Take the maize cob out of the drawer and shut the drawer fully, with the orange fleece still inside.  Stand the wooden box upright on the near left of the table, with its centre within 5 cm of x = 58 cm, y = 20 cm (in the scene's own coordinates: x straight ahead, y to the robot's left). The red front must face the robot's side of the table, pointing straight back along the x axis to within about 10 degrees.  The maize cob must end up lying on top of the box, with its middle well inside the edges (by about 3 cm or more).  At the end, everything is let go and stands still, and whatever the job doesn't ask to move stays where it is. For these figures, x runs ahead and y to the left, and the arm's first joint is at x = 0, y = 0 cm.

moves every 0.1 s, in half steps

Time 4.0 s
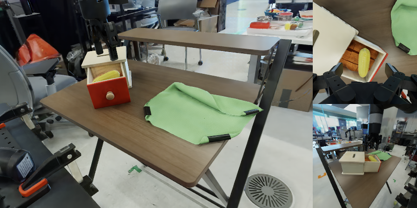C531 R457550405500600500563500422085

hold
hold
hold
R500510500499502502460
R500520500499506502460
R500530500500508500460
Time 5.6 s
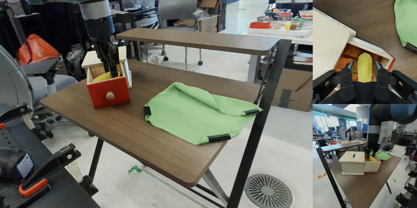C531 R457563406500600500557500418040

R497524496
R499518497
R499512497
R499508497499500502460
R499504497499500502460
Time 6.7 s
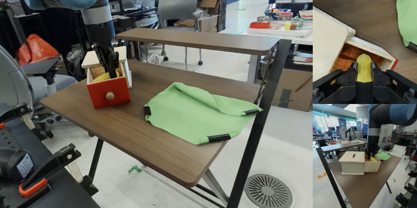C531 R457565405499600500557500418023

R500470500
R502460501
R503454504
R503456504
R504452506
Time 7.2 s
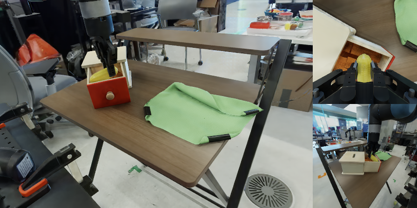C531 R456561405499600499557500418023

R504450506
R503446508
R501452507
R500450509
R500448509
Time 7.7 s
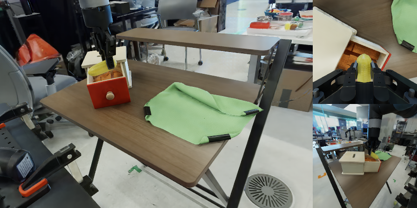C531 R457555406499600499557500418023

R499446511
R499452511
R500462509
R501472507
R501480507
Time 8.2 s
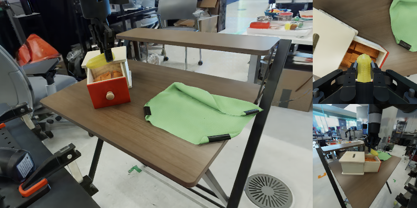C531 R457550406499600499557500418023

R499486506
R500488504
R498492504
R499496502
hold
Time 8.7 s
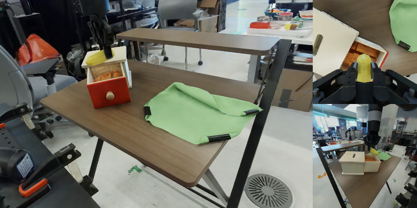C531 R457548407499600500557500418023

hold
R501504498
R501504498
R501504498
R501504498
R501504498
R501504498
R499504497
R500504504500504500490
R497504523500512500490
R497502550500524500490
R492500581500538500490
R488498608500550500490
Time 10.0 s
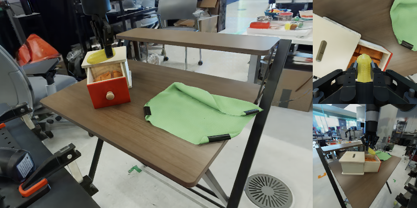C531 R457548412500600500550500413023

R481500625500560500490
R477500634500562500490
R472500631500562500490
R472502618500554500490
R474500592498542499490
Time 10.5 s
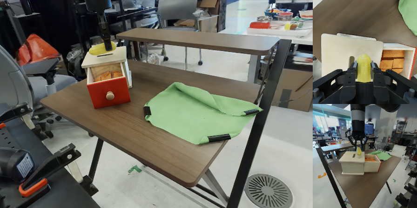C531 R454548430500600501521501402023

R480500562498528499490
R488500537498516499490
R492500521500508500490
R496500512
R496500507
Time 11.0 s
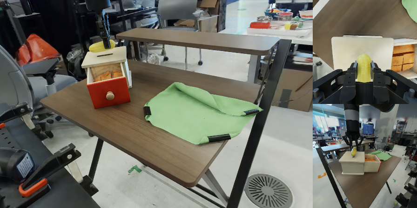C531 R452549436500600500512500401023

R497500505
R498498504
hold
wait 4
R500510500
R500518500
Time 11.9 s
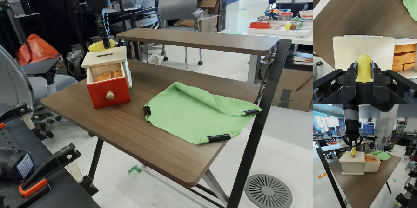C531 R452549437500600500512500401023

R500518500
R500522500
R499524497
R499522497
R499520497
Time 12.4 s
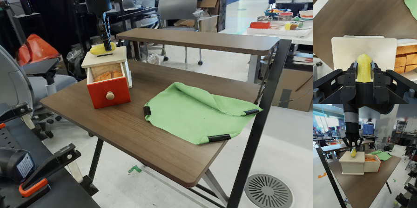C531 R452551437500600500512500401023

R499516497
R499514497
R499510497499502502523
R499508497499502502523
R499504497499502502523
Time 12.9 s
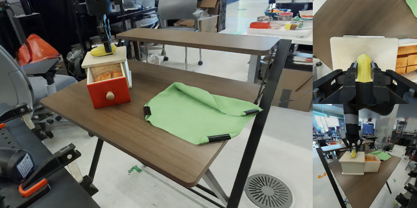C531 R452553437500600500512500401023

R499502497500500500523
R499488497500500500521
R501476498500500500507
R501472498
R501462498
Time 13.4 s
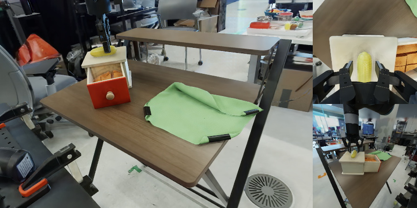C531 R451552437499600500512500401046

R502452501
R504454502
R504462502
R504470502
R504478502
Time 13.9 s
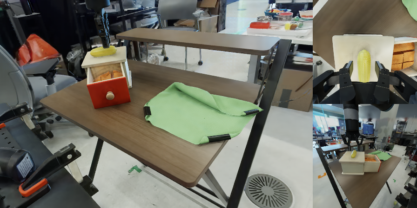C531 R451548436499600499512500401046

R504482502
R504484502
R504488502
R504490502
R502496501
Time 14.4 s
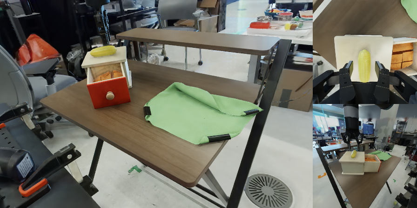C531 R452546437499600500511500401046

hold
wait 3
R505506487
R516512454502498501500
R526522408504494502500
R535534356508490502500
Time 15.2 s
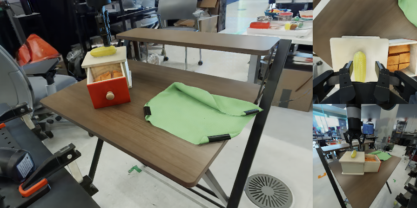C531 R454546432499600501512501401046

R534542313510488503500
R525546286513486502500
R510548281513486502500
R496542301513488502500
R488534342509490500500
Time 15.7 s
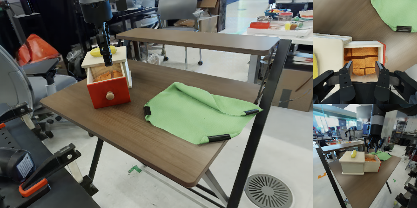C531 R458553403498600507519507402046

R486524394506494501500
R489514438
R492510467
R495506484
R496504491
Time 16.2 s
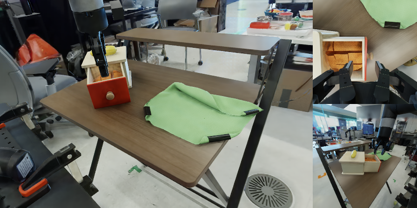C531 R456555393498600509521509403046

R496504496
R496502498
hold
hold
hold
hold
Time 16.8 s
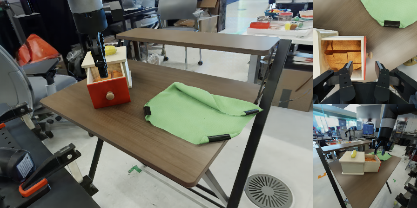C531 R456555392498600509521509403046

R501510503500500500485
R500520504500498500485
R499530506500498500485
R498538508
R496542507500498500494
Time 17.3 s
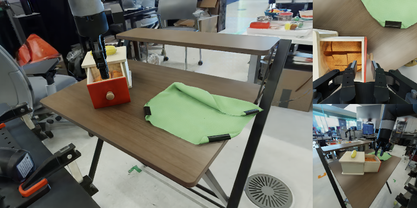C531 R456557393498600509521510403031

R497544505
R496540504
R496538503
R496532503
R496526503
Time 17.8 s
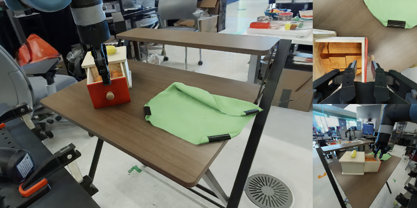C531 R456562393498600510522510403031

R496520503
R496516500
R496512500499500502469
R496508500499500502469
R496506500499500502469
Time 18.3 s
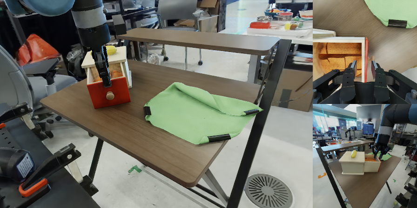C531 R456563393498600510522510403026

R497504501
R497502501499500502479
R498498499499500502490
R491498500500504500489
R485498499500510500489
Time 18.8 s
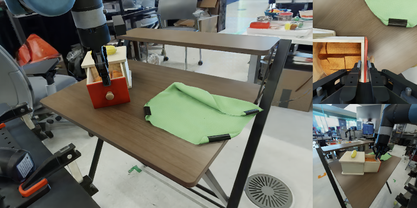C531 R456564393498600509521510403011

R474498498500516500490
R464498495500522500490
R458498494500526500490
R454498494500530500490
R452498498498530499490
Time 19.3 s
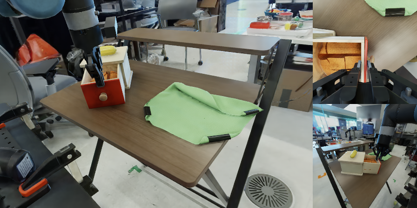C531 R451564393499600510510510401011

R451498500498532499490
R451498500498532499490
R450498502500532500490
R451498500500530500490
R449498499500530500490
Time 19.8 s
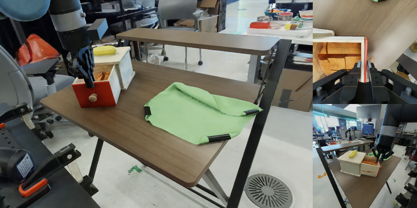C531 R443564393500600509493509401011

R459498497500524500490
R460498495500522500490
R459498493500520500490
R465498494500516500490
R462498492500516500490
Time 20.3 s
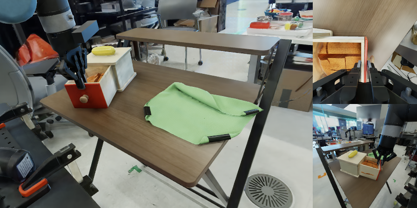C531 R437564392501600509482509402011

R461498489500518500490
R467498490500514500490
R463498488500516500490
R462498487500516500490
R466498487500514500490
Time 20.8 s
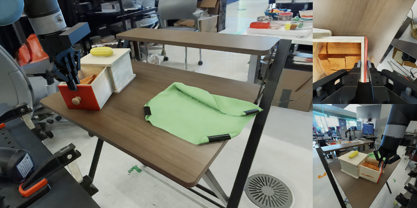C531 R432564391502600509474509404011

R464498486500514500490
R463498486500514500490
R468498488498512499490
R464498486499514497490
R463498486499516497490
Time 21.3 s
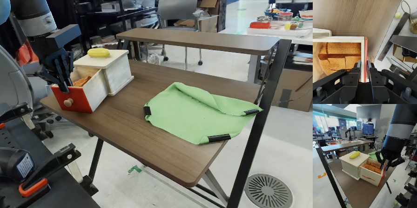C531 R427564389503600509467509406011

R466498487501514498490
R463498488500514500490
R462498487500516500490
R467498490500512500490
R463498488500514500490
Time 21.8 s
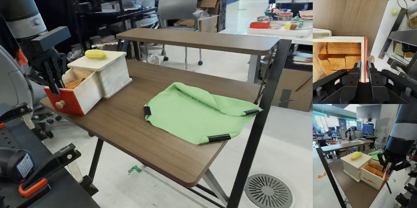C531 R421564387503600508459509409011

R462498487500516500490
R467498490500514500490
R462498490500516500490
R461498489500516500490
R466498492500514500490
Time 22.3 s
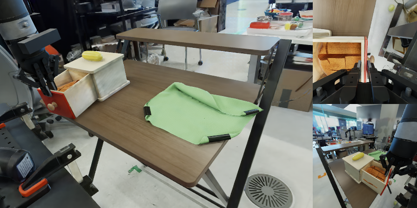C531 R416564385504600508452509413011

R463498493500516500490
R462496496501518498490
R466496496501516498490
R464498500499518497490
R465498503500520500490
